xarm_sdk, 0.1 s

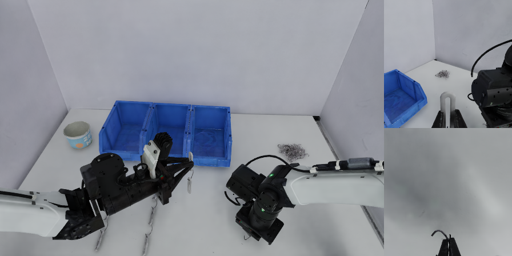R 217 -166 40, 11 3 -99, -64 -76 -9, 3. L 261 15 263, 57 -82 -2, -82 -57 0, 12. Camera -133 0 706, 76 1 -65, 2 -100 2
right.set_servo_cartesian([217.4, -165.9, 40.0, -174.8, -3.7, -40.4])
right.set_gripper_position(28)
left.set_servo_cartesian([261.3, 14.9, 262.9, 172.7, -88.6, -47.7])
left.set_gripper_position(111)

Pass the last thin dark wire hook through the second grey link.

right.set_servo_cartesian([256.8, -112.8, 132.1, -159.8, -18.9, -22.4])
right.set_gripper_position(13)
left.set_servo_cartesian([261.3, 14.9, 262.9, 172.1, -88.8, -47.2])
left.set_gripper_position(76)
